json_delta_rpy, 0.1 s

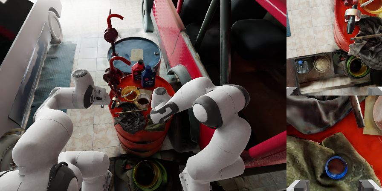R 400 -73 79, -1 0 -100, 99 -14 -1, 54. L 330 314 297, -1 0 -100, 1 -100 0, 78. Camera -144 34 1101, 57 -1 -82, 1 -100 2

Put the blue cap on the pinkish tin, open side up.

{"right": {"position": {"x": 0.3, "y": -0.2, "z": -1.2}, "grip": 0.70}}
